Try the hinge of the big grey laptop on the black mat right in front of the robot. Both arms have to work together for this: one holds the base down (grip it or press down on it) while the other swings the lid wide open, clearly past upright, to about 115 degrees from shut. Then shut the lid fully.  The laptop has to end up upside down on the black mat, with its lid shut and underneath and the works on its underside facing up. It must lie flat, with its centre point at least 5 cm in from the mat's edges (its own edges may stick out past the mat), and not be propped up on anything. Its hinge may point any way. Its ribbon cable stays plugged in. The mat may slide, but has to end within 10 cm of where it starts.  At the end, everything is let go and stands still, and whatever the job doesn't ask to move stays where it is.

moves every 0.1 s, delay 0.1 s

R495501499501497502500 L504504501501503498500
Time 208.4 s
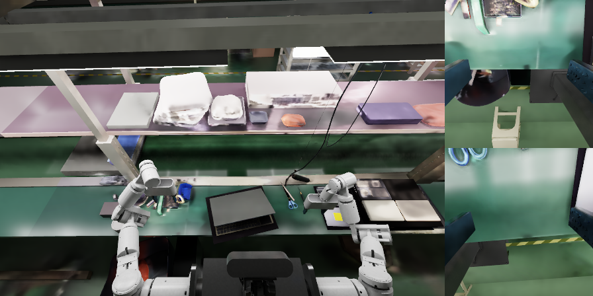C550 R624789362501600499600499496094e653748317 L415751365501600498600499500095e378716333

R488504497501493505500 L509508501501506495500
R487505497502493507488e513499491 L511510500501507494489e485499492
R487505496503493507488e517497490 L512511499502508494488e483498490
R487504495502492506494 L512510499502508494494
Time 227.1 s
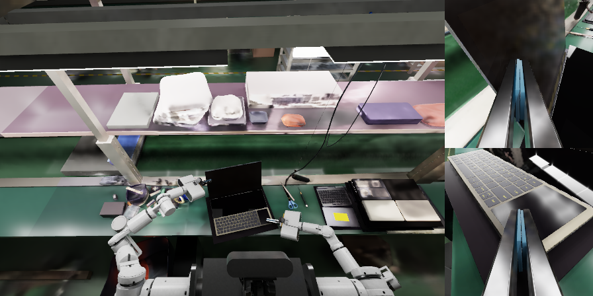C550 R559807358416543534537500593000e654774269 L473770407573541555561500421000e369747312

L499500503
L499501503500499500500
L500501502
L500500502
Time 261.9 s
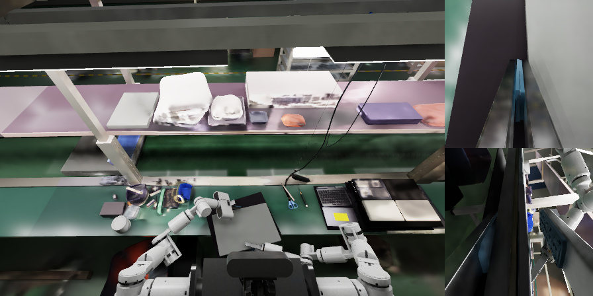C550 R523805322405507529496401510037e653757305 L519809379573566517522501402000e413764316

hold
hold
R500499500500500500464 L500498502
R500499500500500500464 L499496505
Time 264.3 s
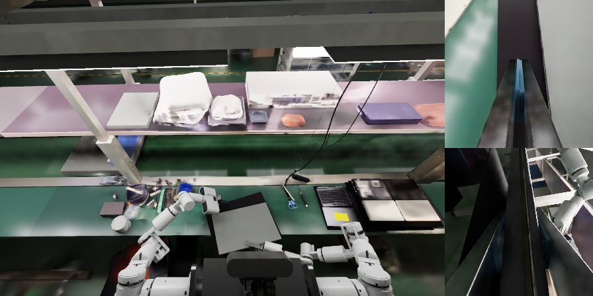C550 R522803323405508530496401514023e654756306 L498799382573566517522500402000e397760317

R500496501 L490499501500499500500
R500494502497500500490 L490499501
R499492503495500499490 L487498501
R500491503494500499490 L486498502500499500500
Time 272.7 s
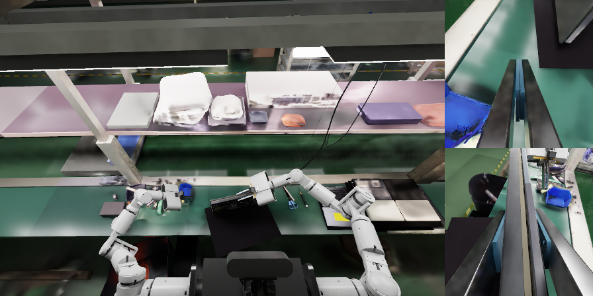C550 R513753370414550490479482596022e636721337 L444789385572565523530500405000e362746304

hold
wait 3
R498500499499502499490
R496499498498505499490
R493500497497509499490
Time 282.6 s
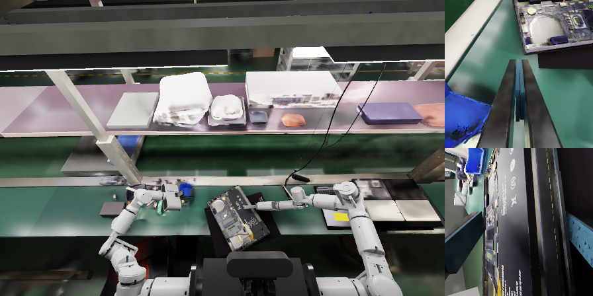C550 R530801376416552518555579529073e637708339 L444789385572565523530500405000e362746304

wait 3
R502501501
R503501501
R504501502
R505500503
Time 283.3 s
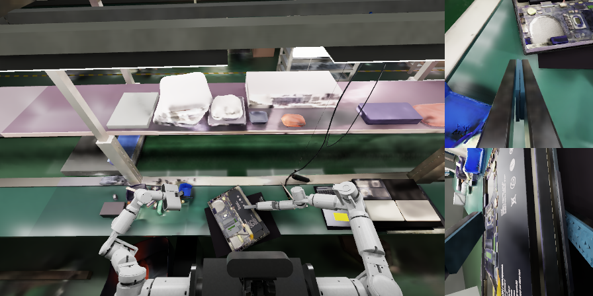C550 R531801376416552517555578529073e637707340 L444789385572565523530500405000e362746304

R506500503
R506501503
R506501503
R506500503
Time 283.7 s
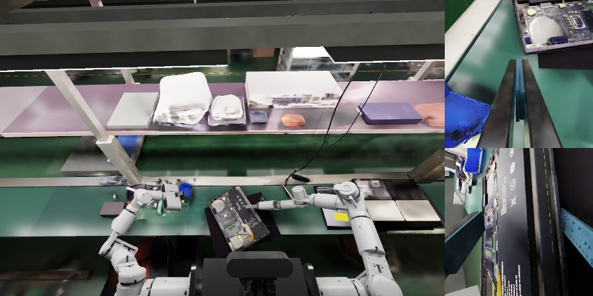C550 R533802377416552517554579529073e638707339 L444789385572565523530500405000e362746304

R507501503
R506501503
R507499504
R507498504
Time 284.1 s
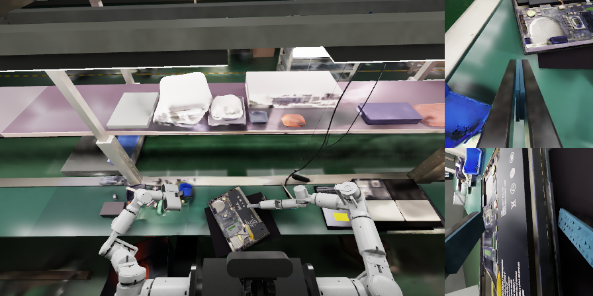C550 R535802378416552517554579529073e639707339 L444789385572565523530500405000e362746304

R507494504
R508491504
R507492504
R506491503
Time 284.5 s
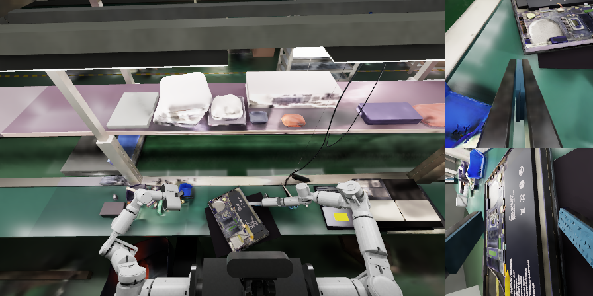C550 R538798381416551517554579529073e640704339 L444789385572565523530500405000e362746304

R505489502
R504488502
R504487503
R503492502
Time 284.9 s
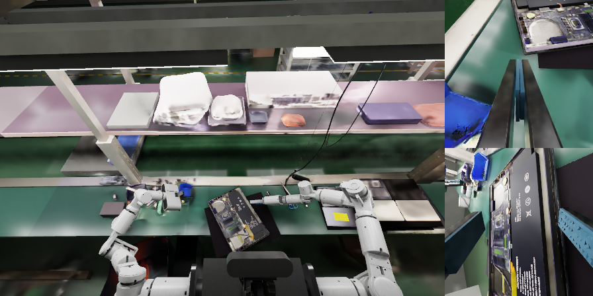C550 R539793381416551517554579529073e642700338 L444789385572565523530500405000e362746304

R503492501
R504489501
R503492502
R502498501
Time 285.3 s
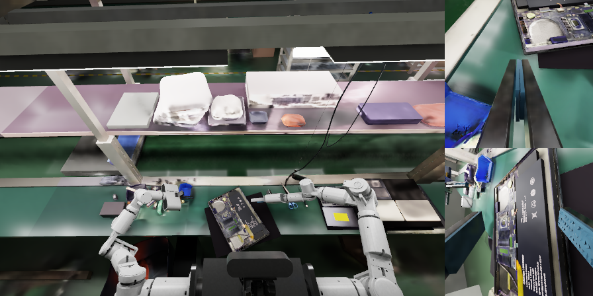C550 R540789382416551517554579529073e643696338 L444789385572565523530500405000e362746304

hold
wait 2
L500501500500499500540
L500500500500499500540
L500500500500500500540
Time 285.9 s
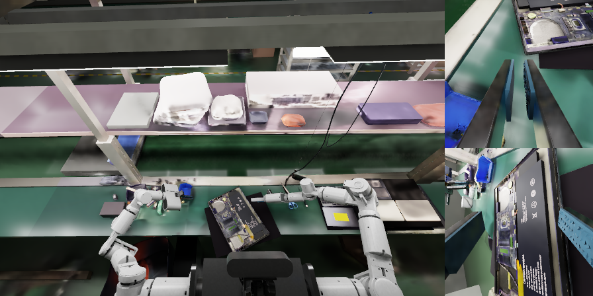C550 R541788382416551517554579529073e643695338 L443789386572565523531500405016e362746304

L500500500500500500540
L500500499500500500535
L500500500500500500521
L500500500500500500508
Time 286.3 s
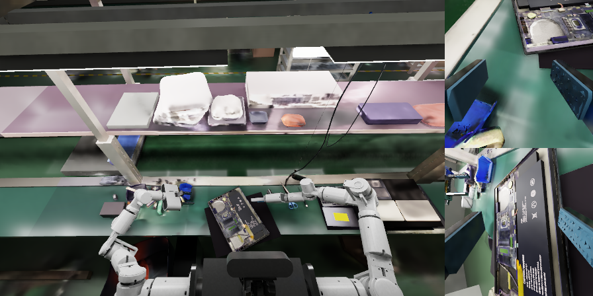C550 R541788382416551517554579529073e643695338 L443789386572565523531500405066e362746304

hold
hold
hold
hold
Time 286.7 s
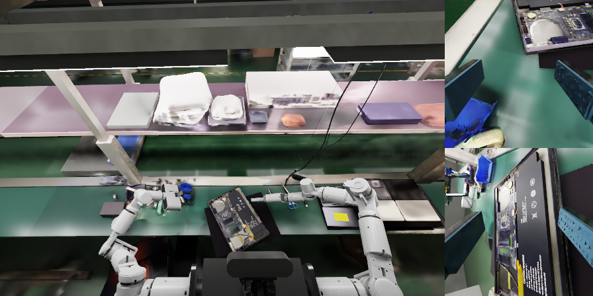C550 R541788382416551517554579529073e643695338 L443789386572565523531500405070e362746304

hold
hold
hold
hold
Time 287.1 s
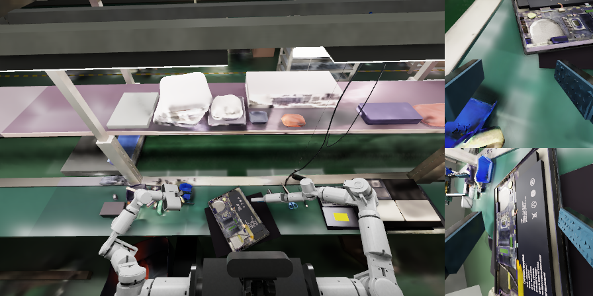C550 R541788382416551517554579529073e643695338 L443789386572565523531500405070e362746304

hold
hold
hold
hold
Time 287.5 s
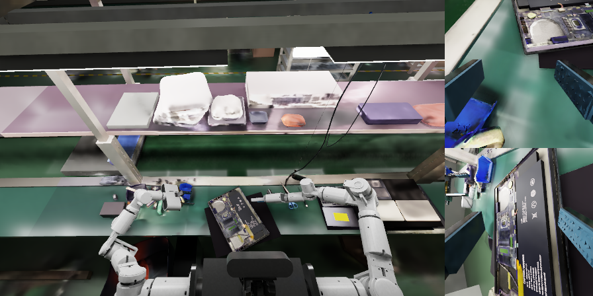C550 R541788382416551517554579529073e643695338 L443789386572565523531500405070e362746304

done
